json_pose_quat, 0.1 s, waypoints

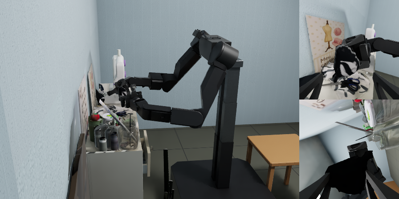R 540 -24 198, 6 100 6, -37 8 -92, 55. L 514 25 189, 42 -90 8, -90 -42 8, 86. Camera 565 1784 804, -10 -93 -34, -99 11 0
{"right": {"position": [0.540, -0.024, 0.198], "rotation": [0.718, -0.669, 0.152, 0.118], "gripper": 0.055}, "left": {"position": [0.514, 0.025, 0.189], "rotation": [0.418, 0.589, -0.340, 0.602], "gripper": 0.086}}

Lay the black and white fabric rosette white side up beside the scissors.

{"right": {"position": [0.540, -0.024, 0.191], "rotation": [0.730, -0.637, 0.190, 0.159], "gripper": 0.036}, "left": {"position": [0.523, 0.001, 0.190], "rotation": [0.416, 0.594, -0.335, 0.602]}}
